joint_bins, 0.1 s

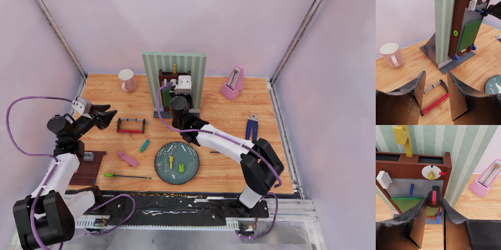R joints 48 97 69 23 50 1, 416 -40 277, 100 -3 -6, -3 -100 6, 22. L joints 15 60 28 36 52 -2, 333 253 254, 80 -60 3, -60 -80 0, 36. Camera -120 -49 917, 50 -1 -86, 1 -100 2

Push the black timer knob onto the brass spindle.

128 128 128 128 128 128 0 128 128 128 128 128 128 107
